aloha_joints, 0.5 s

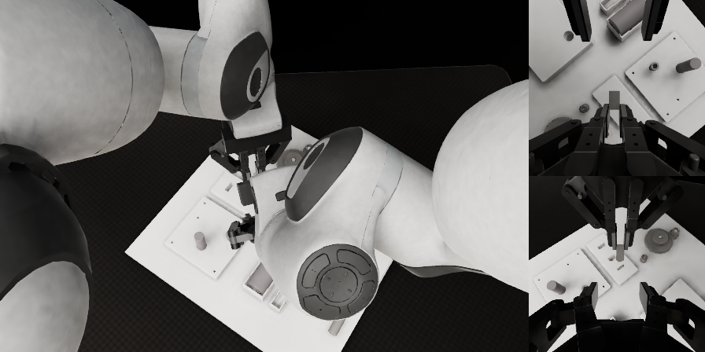R joints 20 11 3 -137 -131 174 91, 460 -6 120, 57 16 -81, 27 -96 0, 48. L joints -13 31 -8 -105 -5 125 103, 550 15 94, -23 -6 -97, -25 97 0, 11. Camera 156 5 771, 50 -1 -87, -2 -100 0
[-0.232, 0.546, -0.136, -1.832, -0.083, 2.179, 1.799, 0.13, 0.346, 0.194, 0.053, -2.391, -2.278, 3.036, 1.584, 0.56]

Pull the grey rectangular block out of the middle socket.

[-0.232, 0.546, -0.135, -1.832, -0.084, 2.179, 1.801, 0.00, 0.345, 0.281, 0.047, -2.307, -2.269, 3.028, 1.580, 0.56]
